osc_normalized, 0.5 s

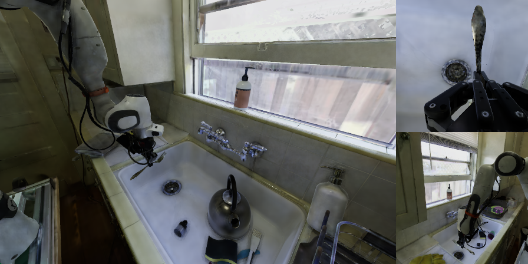R 441 132 9, 2 -2 -100, -14 99 -2, 7. Camera 236 -464 501, 58 67 -46, 76 -65 2

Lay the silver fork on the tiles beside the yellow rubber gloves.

[-0.080, 0.323, 0.117, -0.009, -0.009, -0.058, 1.00]
